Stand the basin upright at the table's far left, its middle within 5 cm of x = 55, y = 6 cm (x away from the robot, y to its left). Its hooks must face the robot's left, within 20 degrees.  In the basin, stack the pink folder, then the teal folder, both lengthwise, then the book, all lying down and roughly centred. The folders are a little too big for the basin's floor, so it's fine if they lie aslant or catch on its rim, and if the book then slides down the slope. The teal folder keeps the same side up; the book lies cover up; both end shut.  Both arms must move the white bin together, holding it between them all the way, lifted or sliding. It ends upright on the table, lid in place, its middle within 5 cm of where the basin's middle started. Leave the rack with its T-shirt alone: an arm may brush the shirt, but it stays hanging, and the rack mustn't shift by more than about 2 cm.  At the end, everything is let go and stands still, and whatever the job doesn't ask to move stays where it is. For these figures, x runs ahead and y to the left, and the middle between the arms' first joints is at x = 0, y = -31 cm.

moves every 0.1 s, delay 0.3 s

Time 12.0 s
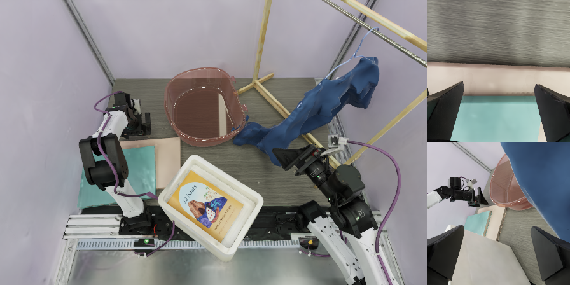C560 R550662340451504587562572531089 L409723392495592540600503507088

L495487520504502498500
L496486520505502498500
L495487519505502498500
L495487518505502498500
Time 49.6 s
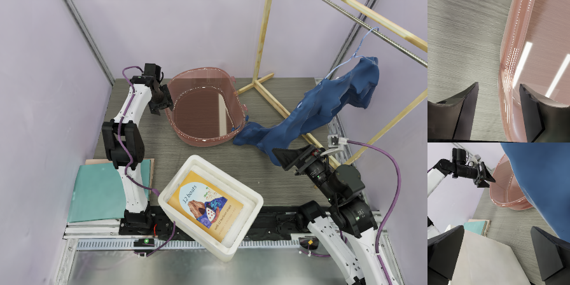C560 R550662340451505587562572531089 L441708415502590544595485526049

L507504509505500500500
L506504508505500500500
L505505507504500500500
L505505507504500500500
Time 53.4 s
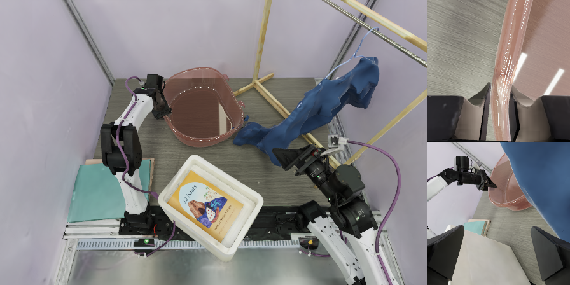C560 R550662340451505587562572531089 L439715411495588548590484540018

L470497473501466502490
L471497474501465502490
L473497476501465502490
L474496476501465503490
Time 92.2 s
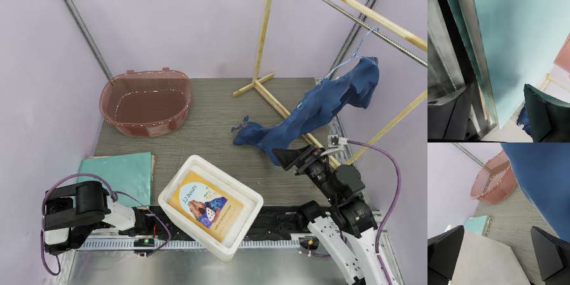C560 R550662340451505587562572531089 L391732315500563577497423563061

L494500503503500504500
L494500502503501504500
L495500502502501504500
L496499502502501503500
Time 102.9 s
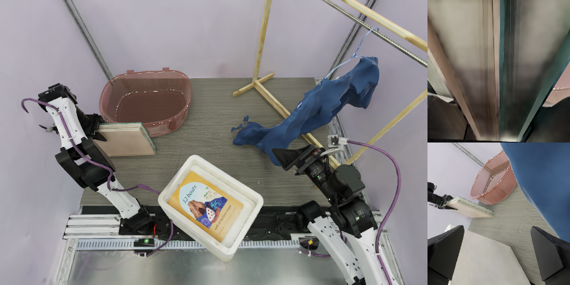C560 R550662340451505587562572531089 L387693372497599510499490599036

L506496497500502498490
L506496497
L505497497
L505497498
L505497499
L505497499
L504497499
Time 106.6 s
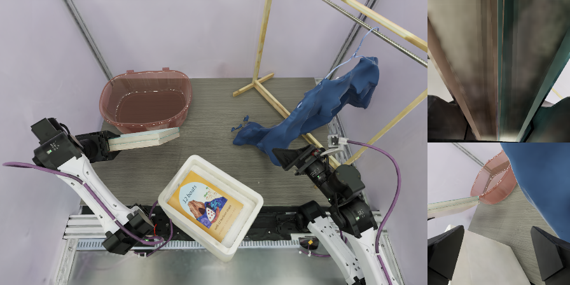C560 R550662340451505587562572531089 L419660345504579561489439579035

L473479526514496515490
L470480526513496515490
L468481526513496516490
L468481526513496516490
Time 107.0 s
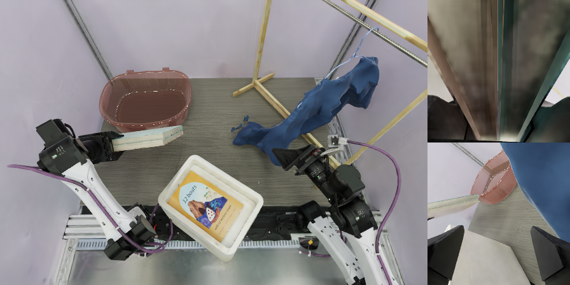C560 R550662340451505587562572531089 L422659345505577563488437577035

L468481526513496516490
L469481526513496516490
L471482525512497514490
L475482522512498513490
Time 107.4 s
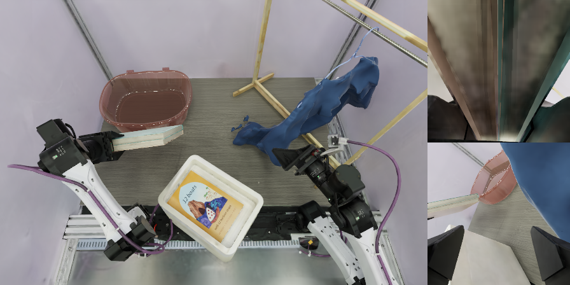C560 R550662340451505587562572531089 L422659345504577564488437577035

L480482519512499511490
L485482516511500510490
L489483513510500509490
L491485511508500507490
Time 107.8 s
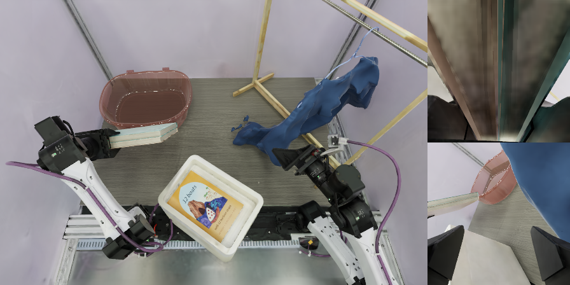C560 R550662340451505587562572531089 L418659348499576565490435575035

L493487508507500506490
L495490506506500505490
L497493504504501503490
L499496502
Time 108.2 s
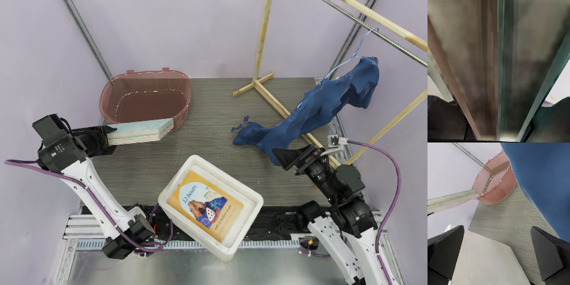C560 R550662340451505587562572531089 L415657350495572569493431572035

L501498500
L502499499
L502499499
L502499499
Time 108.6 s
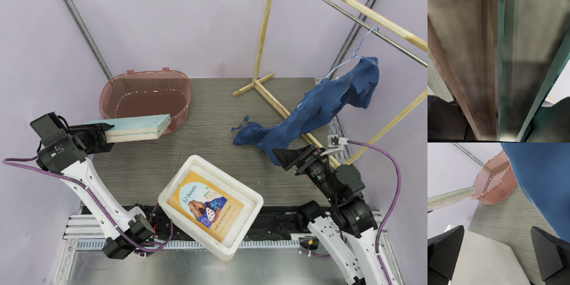C560 R550662340451505587562572531089 L414655352493570572495428569035

L502498514
L502496529502500500490
L500496536
L497497545502497499490
L490497549502494500490
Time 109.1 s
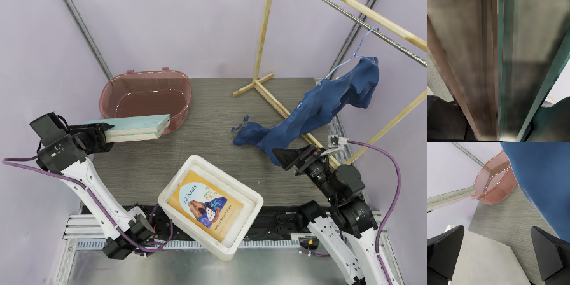C560 R550662340451505587562572531089 L414654352493569572496428569035

L488497545502493501490
L489497548503493501490
L489497549504493502490
L491497545504494502490
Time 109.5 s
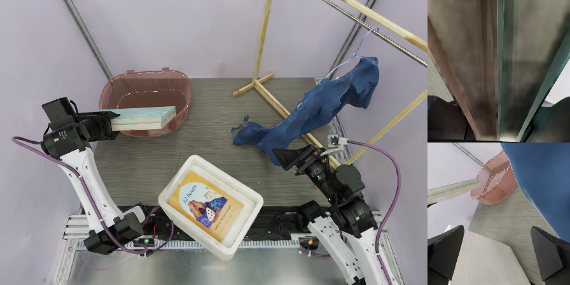C560 R550662340451505587562572531089 L417654362497569572498427569035

L491498547504495502490
L491498549504494503490
L491497545504494503490
L492501547505495503490
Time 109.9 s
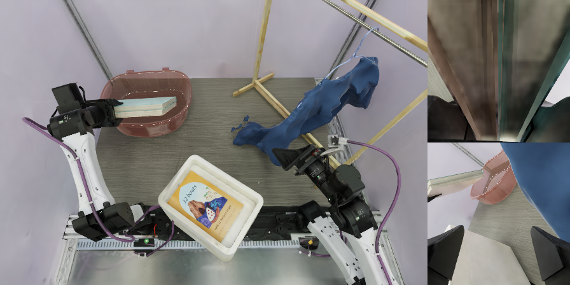C560 R550662340451505587562572531089 L416655375497569572497427569035

L492504548505495503490
L492502539505495504490
L493505542506495504490
L493506543506495504490
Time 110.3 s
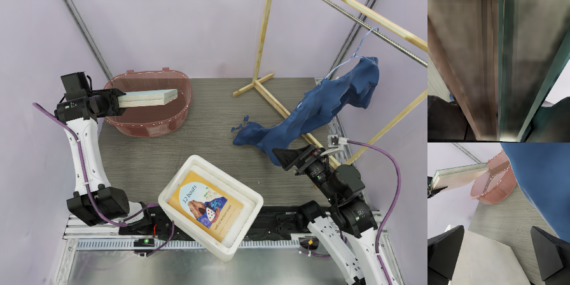C560 R550662340451505587562572531089 L416658388498569572496428569035

L493502536507495503490
L493507540506495503490
L493511541506495503490
L494507534506495504490
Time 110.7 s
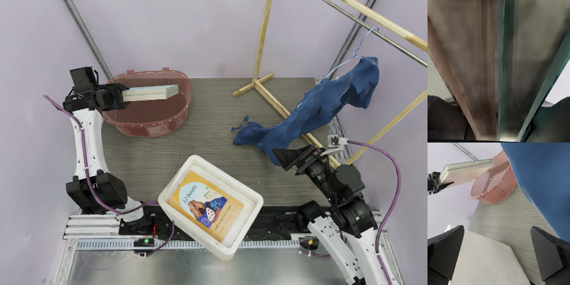C560 R550662340451505587562572531089 L415662398497569573497427569035

L495514534505495503490
L494520532505495503490
L494517526505495503490
L494527527504495503490
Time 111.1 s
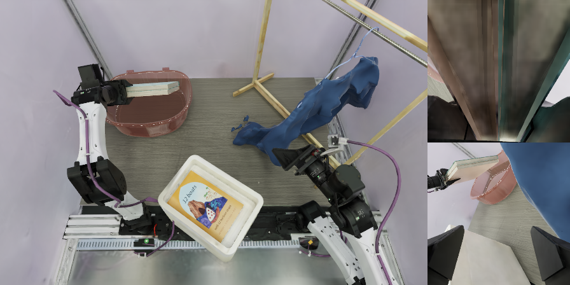C560 R550662340451505587562572531089 L415668407497568573496427568035

L494535527502495503490
L495527523502495503490
L495531521503495503490
L495532519503495503490
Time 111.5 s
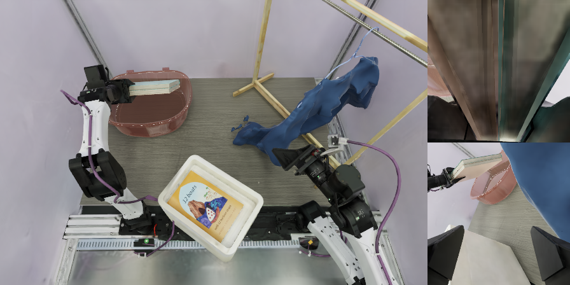C560 R550662340451505587562572531089 L414673414497566575497425566035

L495534517504495503490
L495536516504495503490
L496534515504495503490
L496531513504495503490
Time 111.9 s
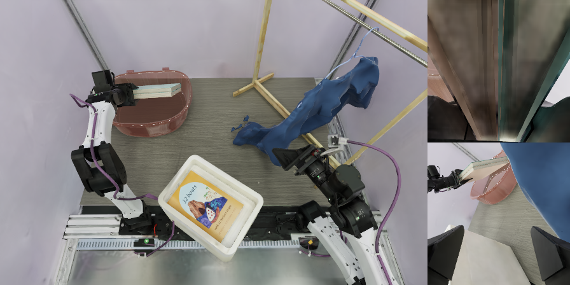C560 R550662340451505587562572531089 L414682418497567574496426567035

L496525513504495503490
L496521513505496503490
L496513511505496503490
L496512509504496503490
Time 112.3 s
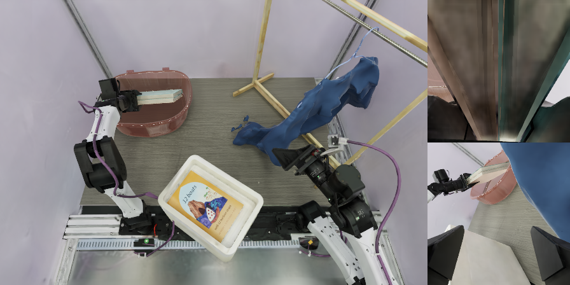C560 R550662340451505587562572531089 L414695420497568573496427568035

L497512508504496503490
L497510507503496503490
L497513506503496503490
L498513505502496503490
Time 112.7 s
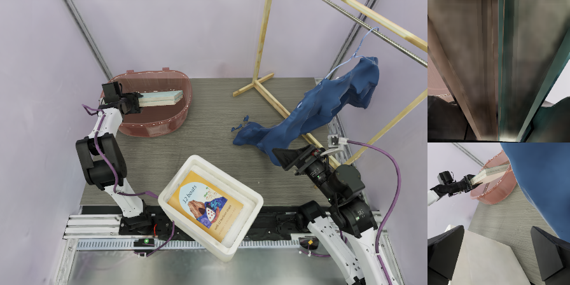C560 R550662340451505587562572531089 L414700422496567574496426567035

L498513504502496503490
L498514504502496502490
L498516504501496502490
L498517503500495502490
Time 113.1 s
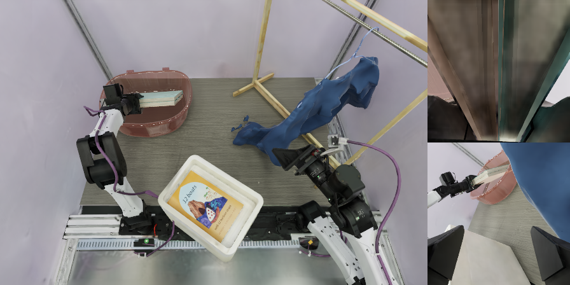C560 R550662340451505587562572531089 L413702423496566575496425566035

L499515501499495502490
L499515499499495502490
L499514498498495501490
L499514498498495501490
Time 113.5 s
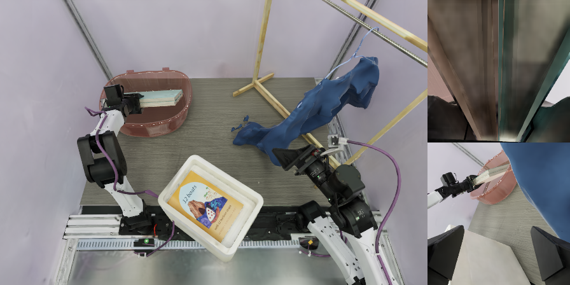C560 R550662340451505587562572531089 L413703424496564577497423564035

L499513498498495501490
L499513498498495501490
L498513497498496501490
L497511497497496500490
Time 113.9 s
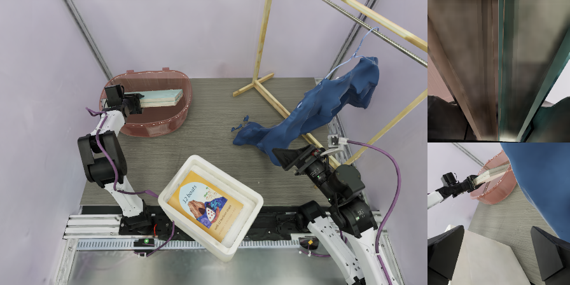C560 R550662340451505587562572531089 L413703425495563577497422563035

L496510496497497500490
L496509496496497499490
L497509495496498499490
L497509495496499499490
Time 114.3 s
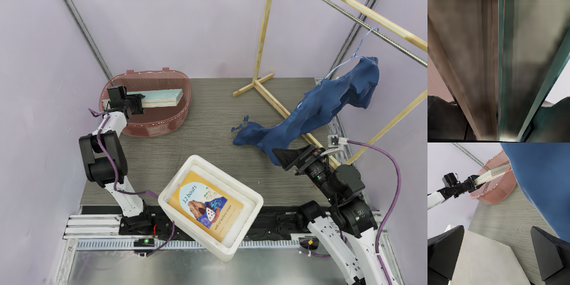C560 R550662340451505587562572531089 L414704425493562578498421562035

R490497493498493496460 L498508496488499499540
R481494486496487493460 L499508498480499498540
R473492481495481488460 L501508496476500499540
R470492479495479485479 L500507493475501500516
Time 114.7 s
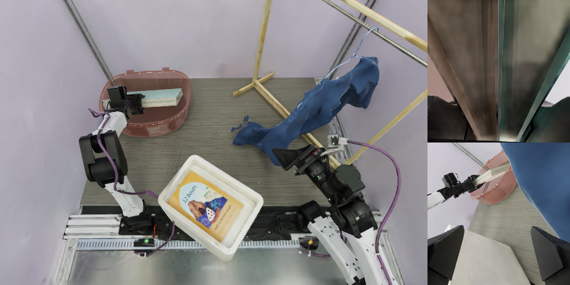C560 R550662340451505587562572531084 L414704425493562578496422562038

R473498481495481483483 L502514482474502500512
R474502482495482481493 L505521475473503499505
R474502483495482480500 L507522471473504499500
R473499483495483480500 L508519468474504499500
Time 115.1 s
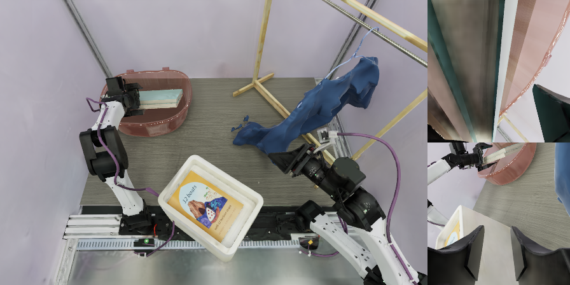C560 R541658335435513575560569540034 L412703428492573568492431572086

R471495480496482481500 L508512467475505499500
R470493477496482482500 L508506466477505500500
R480495482498487486500 L508505470481505500500
R482494481499489487500 L508500469483505500500
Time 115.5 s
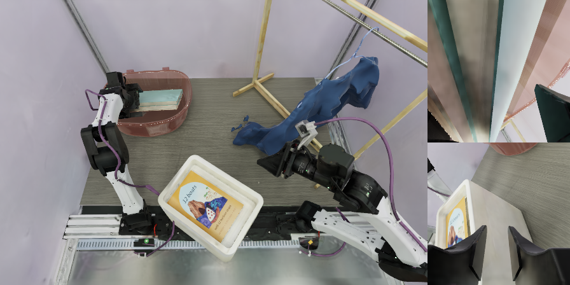C560 R530657329424528559561561550030 L412707424493584554489446584089

R481493478499488487500 L509495469485506500500
R481490477500488489500 L509492472486506499500
R477494477500487488500 L509480472490506500500
R477502476500487485500 L508470471493506500500
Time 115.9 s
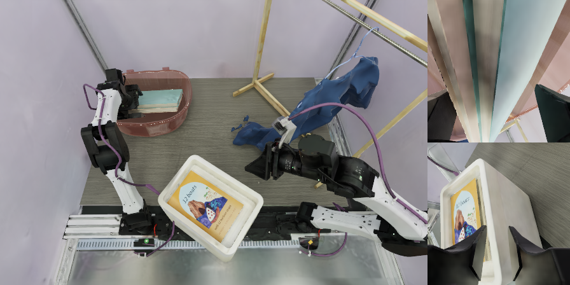C560 R521654323420541544560555558030 L412706420494590543489456589089

R483503479500489487500 L508472473495506500500
R484508482501489486500 L508475477497505500500
R488517487501490484500 L507477482498505500500
R492516487501490485500 L506482483498505500500
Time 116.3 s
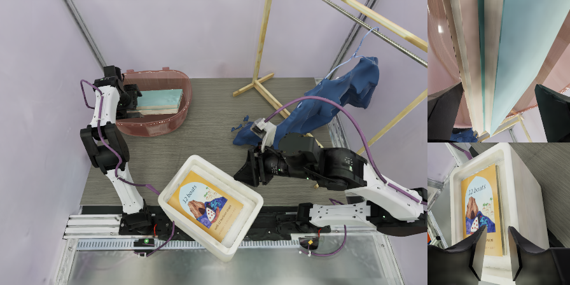C560 R511651315419550531556550566030 L413702416494593537489462592089

R494515489501491487500 L507488484496505500500
R498516491501492489500 L507494481495505500500
R501514492500493491500 L507495481494505500500
R501510493500494493500 L507495482495505499500
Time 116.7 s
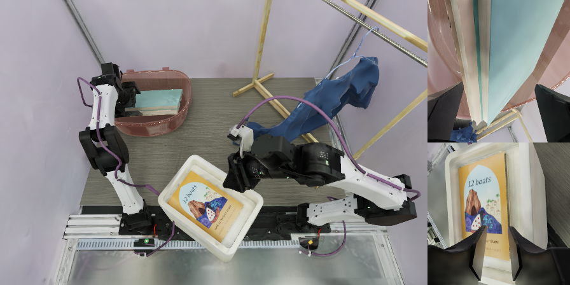C560 R505656312425562523557542571030 L413697415494591540489460591089

R500508493500494494500 L506497484495505499500
R500507493500494494500 L505500487495504499500
R500506494500494495500 L503503491496503500500
R500506493500494495500 L502504495497501500500
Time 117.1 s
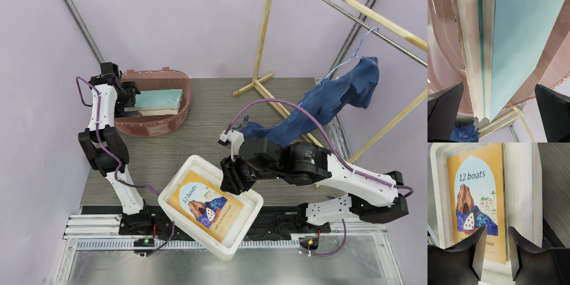C560 R503661312430568521557537573030 L413696413494592539490460591089

R501504494500495496500 L501504498
R502502494500496497500 L500503500
R503499494500497498500 L500502501
R503497495500497499500 L500502501
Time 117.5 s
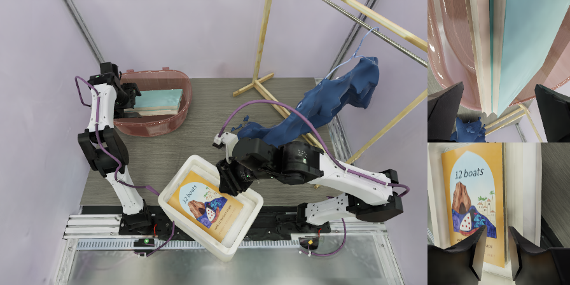C560 R502664311432571518556534575030 L414695411495593536493464593089

R503497495 L500502501
R503497495 L500502501
R503498495 L501502501
R502500496 L500502501
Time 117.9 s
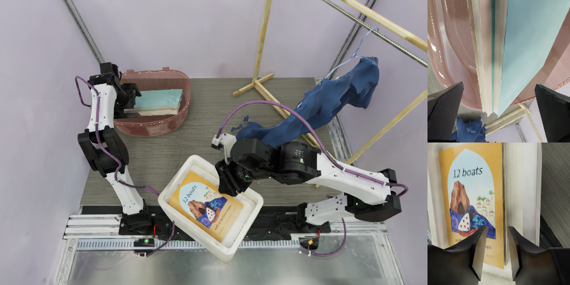C560 R502664311433572518556534575030 L414695410496593536493464593089

R502501497 L500502501
L500502501
L500502501
L500502501
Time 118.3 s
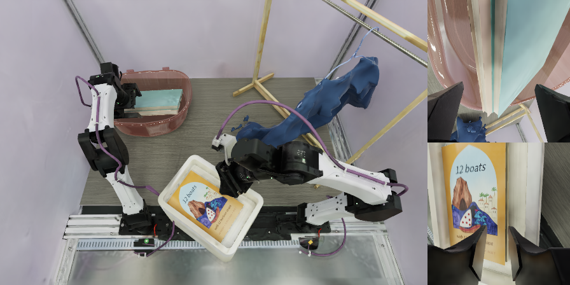C560 R503664310433572516555533577030 L414695410496593536493464593089

L500502501
L500502500
L500502500
L500502500
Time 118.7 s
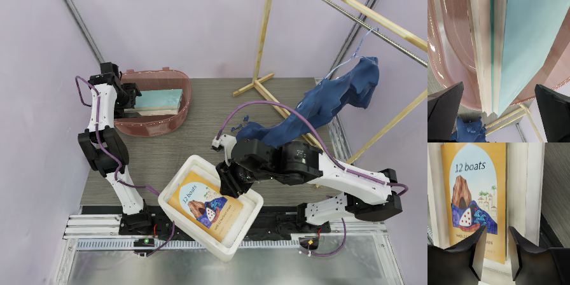C560 R503664310433573516555533577030 L414695411496593536493464593089

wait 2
R495503500501500499500
R491507499502500499500
R491511499503500498500
R492513501503501498500
R494513504503502499500
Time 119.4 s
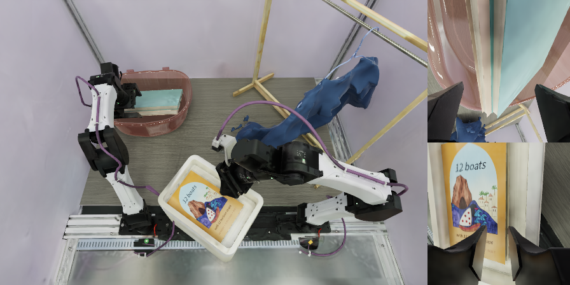C560 R503664309433573515554533577030 L414695411496593536493464593089

R495514505502502499500
R496514504
R496511504
R497511503
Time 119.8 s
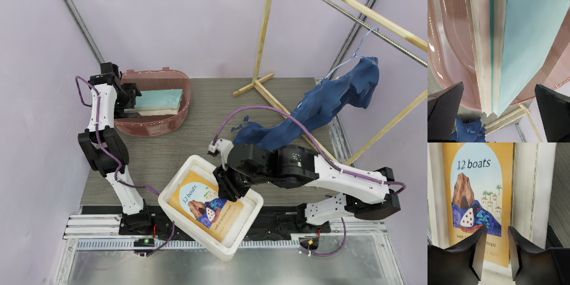C560 R502666308434574515553531579030 L414695411496593536493464593089

R497509503
R498507503502502501500
R498504503502502502500
R499501504502502502500
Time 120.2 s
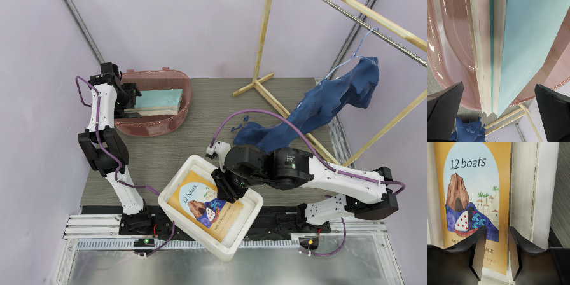C560 R501670308435575515554531579030 L414695411496593536493464593089

R499501504501502502500
R500501504501502501500
R500501504
R500501504
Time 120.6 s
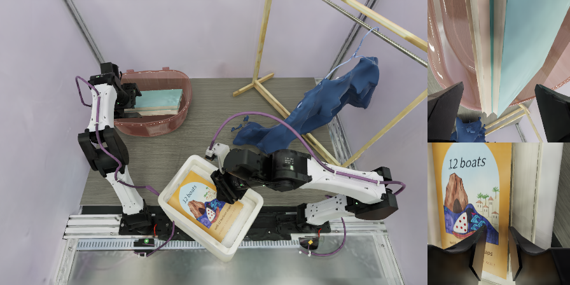C560 R500671308435575515553530579030 L414695411496593536493464593089

R500501503
R500501502
hold
hold
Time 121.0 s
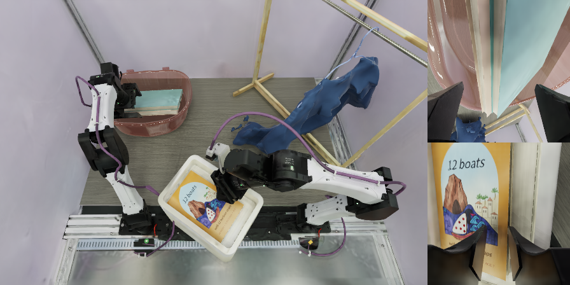C560 R500671308435574516554530579030 L414695411496593536493464593089

R498500498
R497500495499501501500
R495499492497501502500
R494498490496500503500
R494494490492500505500
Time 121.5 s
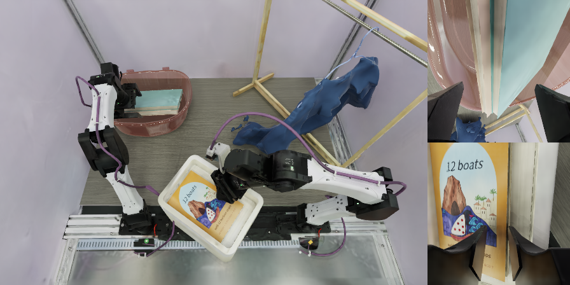C560 R500671308435574517554530579030 L414696411496593536493464593089

R494490490488499508500
R494487489482499512500
R493484488477498515500
R493484487474497517500
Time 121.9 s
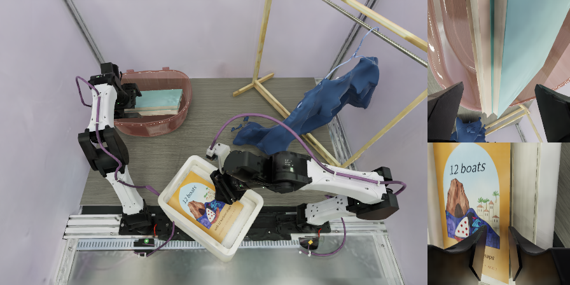C560 R499671308434573517555532577030 L414696411496593536493464593089

R492483485473496518500
R492486485479495514500
R491487485486494511500
R492488486491494507500
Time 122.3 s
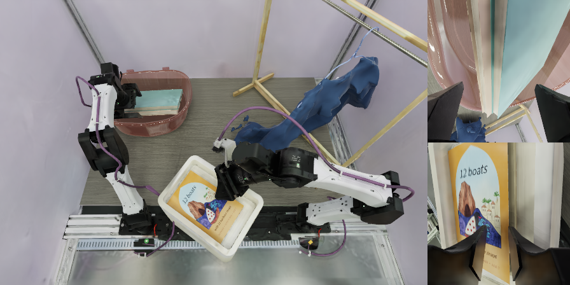C560 R499669308427568509553548570030 L414696411496593536493464593089

R493492488494494505500
R496494491495496503500
R497496492496496502500
R498497494497497501500
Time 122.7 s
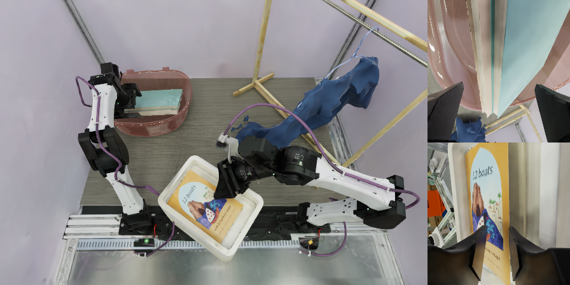C560 R498667306420560500548563562030 L414696411496593536493464593089

R499499496
hold
hold
hold
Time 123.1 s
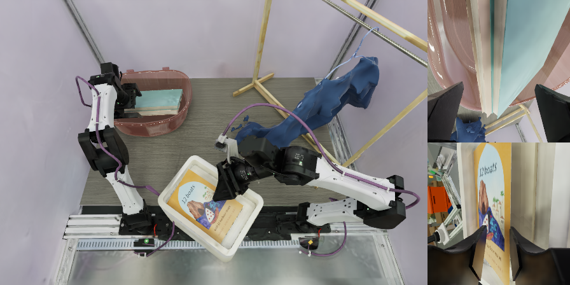C560 R497665304419558496544566561030 L414696411496593536493464593089

R499501502
R499501502
R499501502
hold
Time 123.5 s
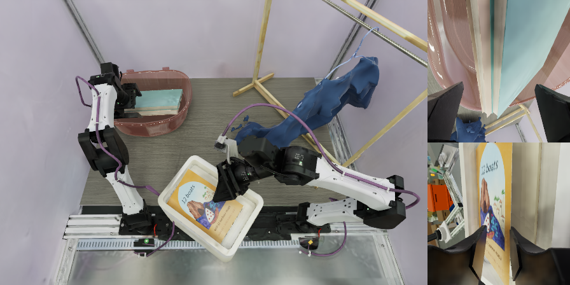C560 R497665304419558494544567560030 L414696411496593536493464593089

hold
hold
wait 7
R500497501497500503470
R501495501493500505470
